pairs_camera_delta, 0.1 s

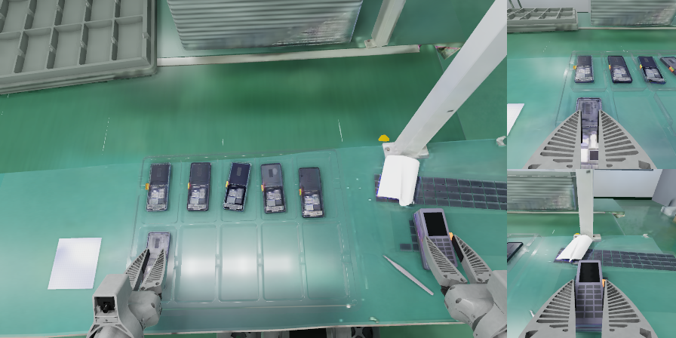R 395 156 654, 2 -52 85, 100 -2 -4, 50. L -220 192 692, 2 -43 90, 100 -3 -4, 27. Camera 732, -5 -39 -92

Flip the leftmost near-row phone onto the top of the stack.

R: position x=-2 y=+0 z=+1 rotation rx=+0.0 ry=-0.1 rz=-0.1 grip=-10 | L: position x=+1 y=-2 z=-2 rotation rx=-0.1 ry=+0.2 rz=+0.0 grip=+2
